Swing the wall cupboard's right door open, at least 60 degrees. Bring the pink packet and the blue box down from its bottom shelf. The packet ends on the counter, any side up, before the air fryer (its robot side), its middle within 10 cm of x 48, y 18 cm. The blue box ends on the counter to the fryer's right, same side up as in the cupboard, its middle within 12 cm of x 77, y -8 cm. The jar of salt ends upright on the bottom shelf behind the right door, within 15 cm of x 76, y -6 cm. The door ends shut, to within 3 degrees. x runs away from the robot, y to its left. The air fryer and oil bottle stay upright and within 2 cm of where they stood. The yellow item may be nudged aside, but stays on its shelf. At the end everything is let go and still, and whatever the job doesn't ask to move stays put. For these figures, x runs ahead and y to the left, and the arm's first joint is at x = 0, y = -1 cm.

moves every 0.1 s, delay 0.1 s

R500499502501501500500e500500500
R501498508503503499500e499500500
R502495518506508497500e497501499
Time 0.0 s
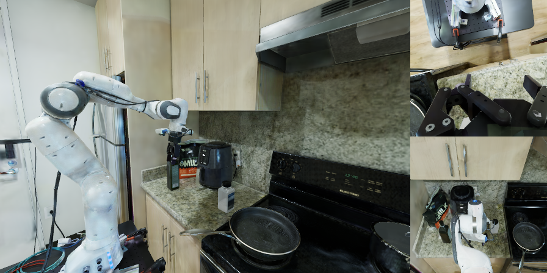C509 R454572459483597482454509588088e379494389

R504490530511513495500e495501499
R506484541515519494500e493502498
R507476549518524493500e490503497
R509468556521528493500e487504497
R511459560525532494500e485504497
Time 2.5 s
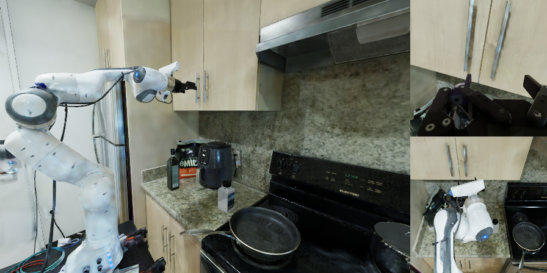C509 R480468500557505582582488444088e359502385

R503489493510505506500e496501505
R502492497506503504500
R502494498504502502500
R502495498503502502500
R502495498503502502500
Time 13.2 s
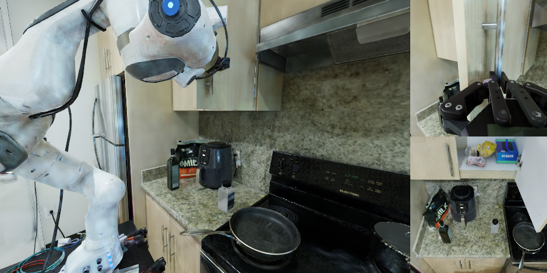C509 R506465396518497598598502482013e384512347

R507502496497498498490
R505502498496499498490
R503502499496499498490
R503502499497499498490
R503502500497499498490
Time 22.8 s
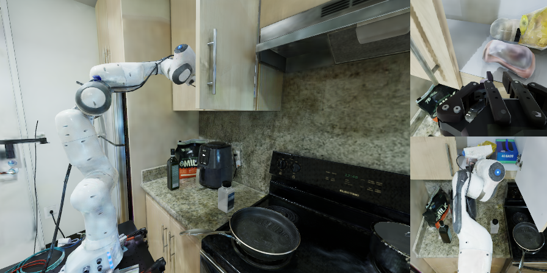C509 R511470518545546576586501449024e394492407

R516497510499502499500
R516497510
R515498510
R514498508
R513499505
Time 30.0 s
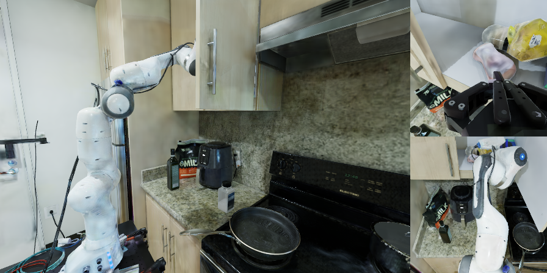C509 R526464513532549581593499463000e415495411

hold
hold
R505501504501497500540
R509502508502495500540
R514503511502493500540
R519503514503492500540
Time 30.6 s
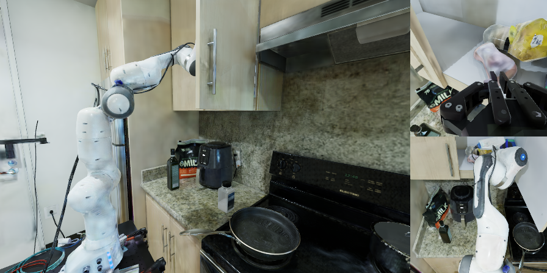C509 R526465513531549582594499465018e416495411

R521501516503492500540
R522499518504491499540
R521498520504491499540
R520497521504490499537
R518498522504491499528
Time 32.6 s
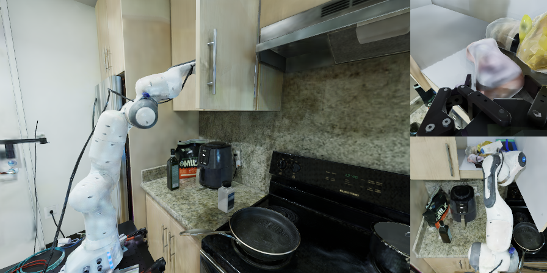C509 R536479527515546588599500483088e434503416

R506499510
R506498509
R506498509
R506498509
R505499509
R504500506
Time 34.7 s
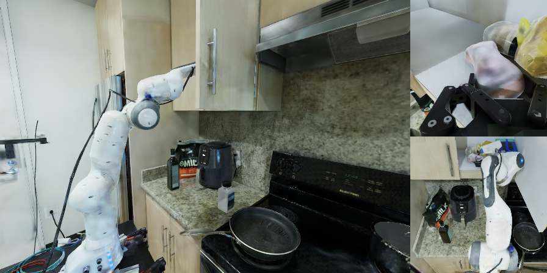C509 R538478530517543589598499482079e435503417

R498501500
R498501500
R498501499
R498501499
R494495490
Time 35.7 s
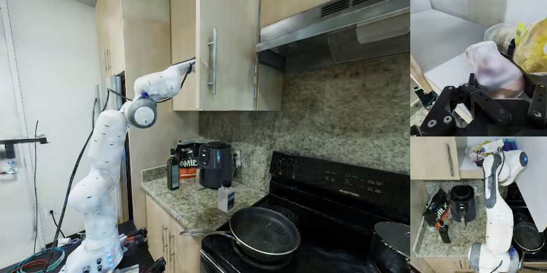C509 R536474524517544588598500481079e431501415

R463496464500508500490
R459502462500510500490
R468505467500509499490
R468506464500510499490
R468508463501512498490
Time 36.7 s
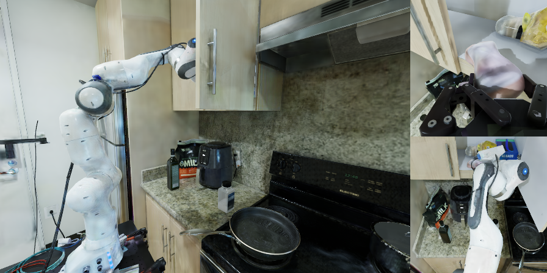C509 R513470506528546584595501468079e396492407

R474520470503510498490
R475527473503508497490
R475533476503507497490
R475540476503506497490
R481533479503505496490
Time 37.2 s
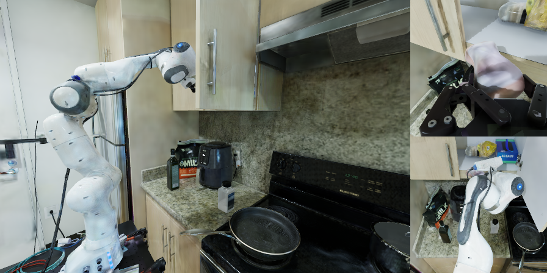C509 R503478500533547582592502462079e380494404

R481535481503504496490
R481538484503503495490
R480543485503502495490
R485534486503502495490
R486536486503503496490
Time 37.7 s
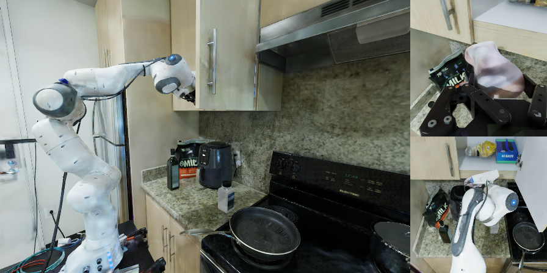C509 R496491498533547582592502461079e368497402

R486538486503503496490
R484543486503502495490
R487535486503502495490
R488536486503502495490
R488538487503502495490
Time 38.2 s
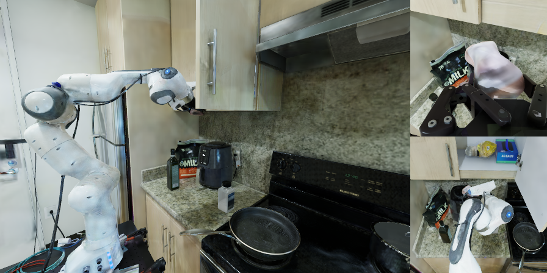C509 R490505497532547582593503463079e362499399

R487544488503502495490
R490535487503503496490
R491538487502503496490
R491539488502503495490
R491545490502503495490
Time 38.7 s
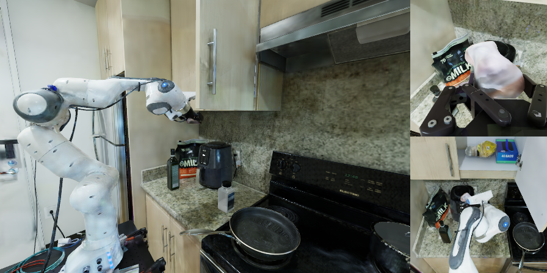C509 R485518497530547583593503464079e358502396

R493537489502503495490
R494539489501503495490
R495540489502503495490
R494546490502503495490
R496537489501503495490
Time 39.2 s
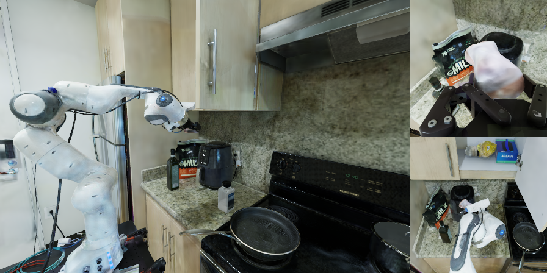C509 R481532499528546584594504466078e356502394

R497539489500503495490
R497541489501503495490
R497547491501503495490
R499539489500504496490
R500542489499504496490
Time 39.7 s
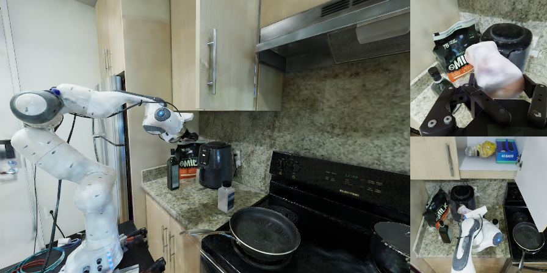C509 R478546500527545585595503468078e357502392

R500543490500503496490
R500549491500503496490
R502541489499503496490
R502543488499504496490
R501544489499504496490
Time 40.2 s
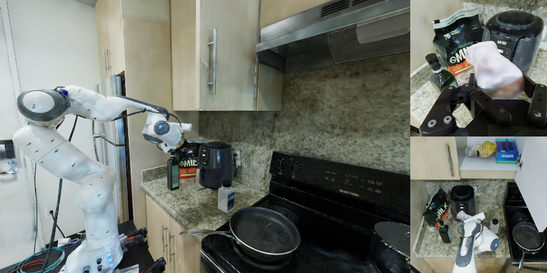C509 R475560502525545586595504470078e360501393

R499550489499503496490
R501542488498504496490
R502544487497504496490
R501546488497504496490
R500552488497503496490
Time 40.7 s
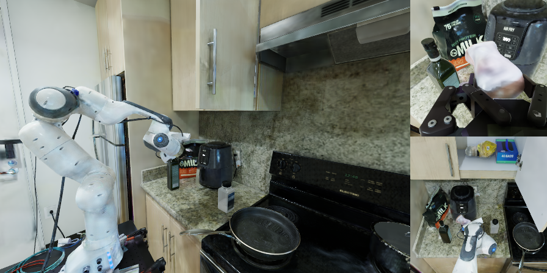C509 R472573504524544587596504472078e365498395

R502543486497504496490
R502545485497504496490
R503546486497504496490
R501552486497503496490
R503543485497503497490
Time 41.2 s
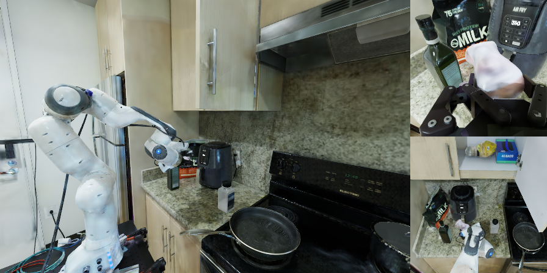C509 R469587506523544587596503473078e372495400

R503545485497502497490
R503546486498502497490
R501551487498502496490
R501543486498502497490
R501545486498502497490
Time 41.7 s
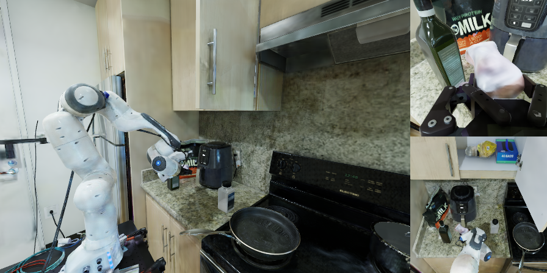C509 R467602507522544587597503474078e383493406

R501547487498502497490
R500551488498502496490
R501541487497503497490
R503544486497503497490
R505546487497503497490
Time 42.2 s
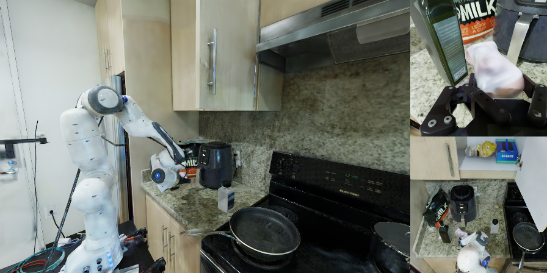C509 R464616507520544588597503476078e397493412

R505542488497503497490
R506543487497503497490
R506541487497503497490
R506538487497503497490
R506530486496503497490
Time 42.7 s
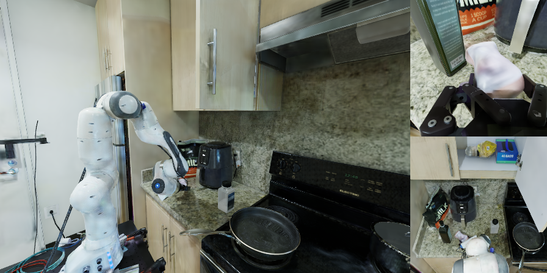C509 R464628508521543588597503476078e413495416

R506526485496503497490
R505522485496503497490
R504520485497503497490
R503517484496503497490
R503517484496503497490
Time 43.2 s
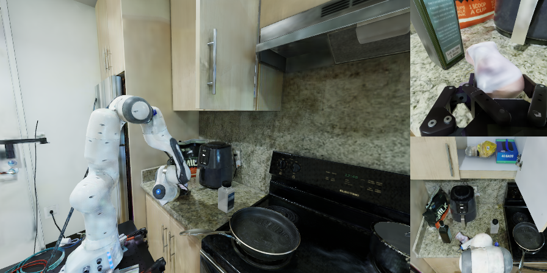C509 R465635508521543588597503476078e423499418

R503516484496502497490
R503516484496502497490
R503516483496502497490
R502514483496502497490
R501511483496502497490
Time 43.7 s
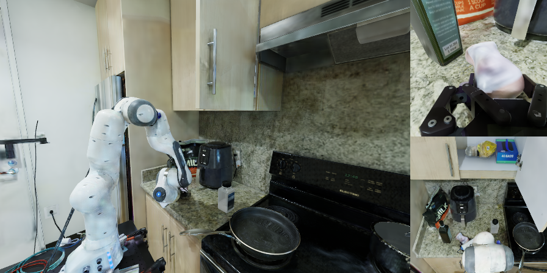C509 R465638508521543588597503475078e428500419

R501508484496502497490
R501507484496502497490
R501506484496502497490
R500506483496502497490
R499506484497502498490
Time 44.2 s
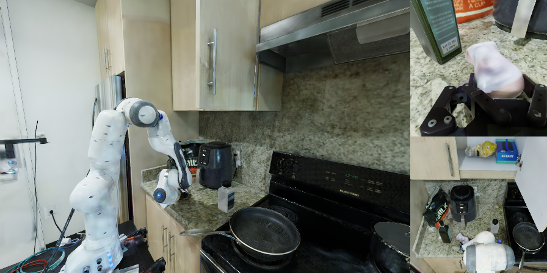C509 R466640508522543587597502475078e429501419

R498505486497502499490
R498502491
R498499495
R499497499
R499497499
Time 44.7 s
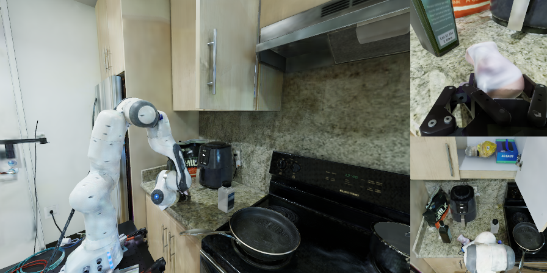C509 R466642504524545586596501473078e429501418

R499497499
R499497500
R499498501
hold
R499500501
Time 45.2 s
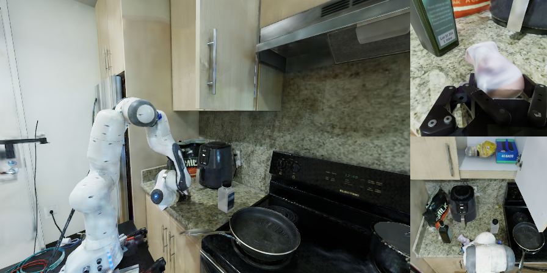C509 R466641504524545586596500473078e428501418

R498500502
R499500502
R499500502
hold
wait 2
R500500501500500500514
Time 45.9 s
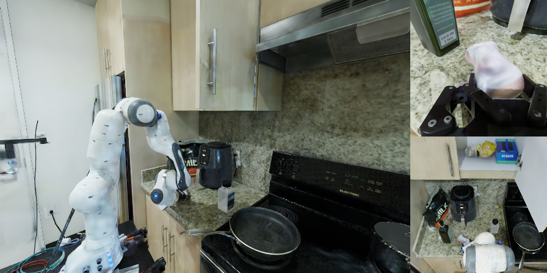C509 R466641504524546586596500473078e428500418

R500500501500500500510
R501500501500500500510
R501500500500500500505
hold
hold
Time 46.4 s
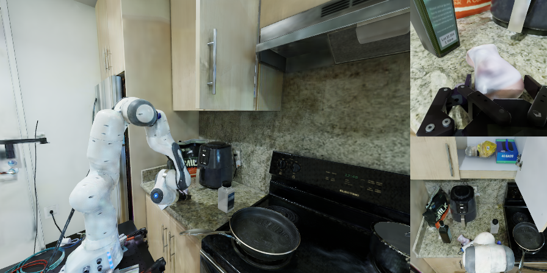C509 R466640504524545586596500473088e427500418

R500502500
R500502499
R500502499
R500502499
R500502500
R500490497
R499479495
R500464490
R499452486500500499500
R508448476500503499500
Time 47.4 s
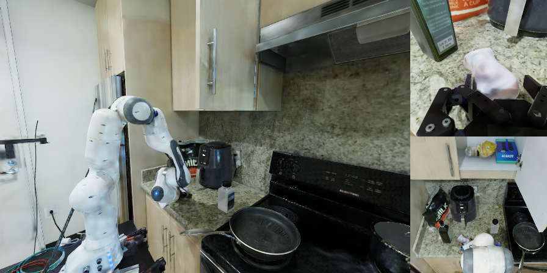C509 R467636504525546586596501472088e422498417

R517449467500507498500
R524459462499509498500
R529469461500511498500
R531478462500511499500
R533484464500511500500
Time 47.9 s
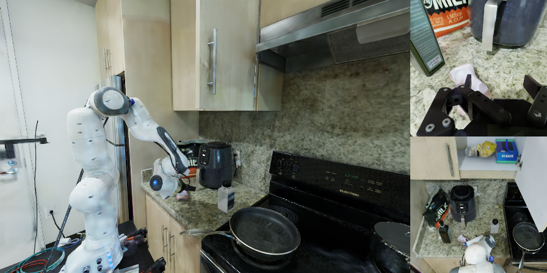C509 R477621495535545582592500461088e402493412

R535488465500511500500
R534489466500510500500
R536489467500510500500
R538489468499511500500
R538489469499511499500
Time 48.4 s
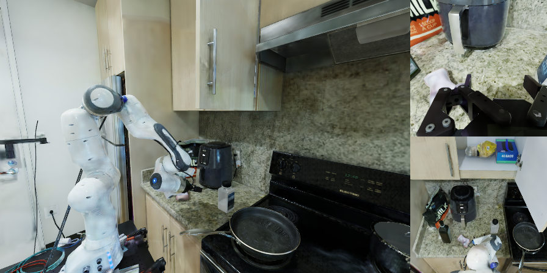C509 R490616483547545576585501447088e398492410

R539493470500512499500
R540497469501512498500
R541501468502513498500
R542508469502513497500
R540514471501512496500
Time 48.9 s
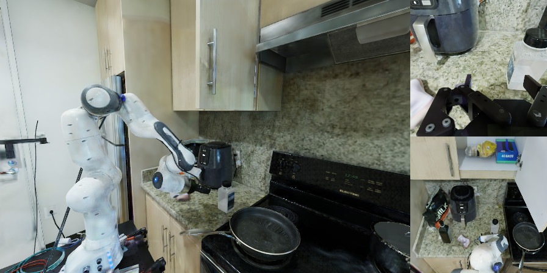C509 R503612472559543568575502434088e399492409

R537518476501510496500
R533518480501508496500
R525514487500505496500
R523512494500503496500
R522510500500502496500
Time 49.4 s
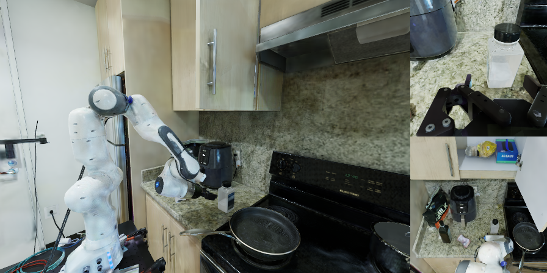C509 R513615464568541561566502425088e407493408

R521509502500501496500
R520510501500501496500
R519510500500501496500
R519510499500501496500
R518510499500501496500
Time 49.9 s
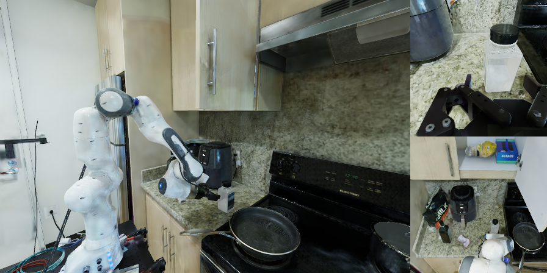C509 R517617466569540560564502424088e413494408

R518510499500501495500
R515509498500501496500
R512508497499501496500
R510506496499500496500
R509505496499500496500
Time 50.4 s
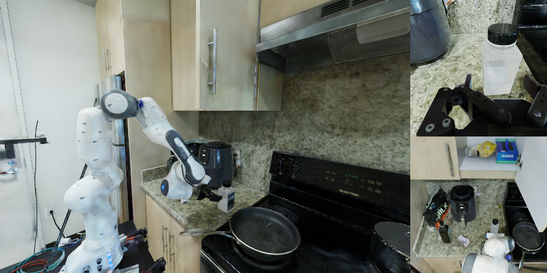C509 R520618467570539559563503423088e417495408

R508505495499500496500
R508505495499500496500
R507505496499500497500
R504505498
R502503500
